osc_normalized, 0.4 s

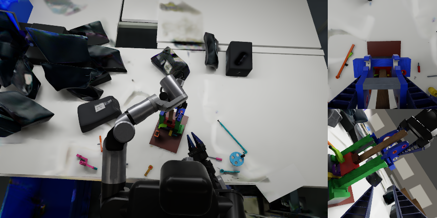R 352 -105 200, 87 48 10, 16 -46 87, 38. L 496 -9 281, 24 -7 -97, -31 -95 -1, 70. Camera 55 48 1298, 38 0 -93, 4 -100 2

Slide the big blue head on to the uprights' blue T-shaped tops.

[0.000, 0.000, 0.000, 0.000, 0.000, 0.000, 0.25, -0.023, 0.002, -0.002, 0.002, -0.001, -0.001, 0.44]
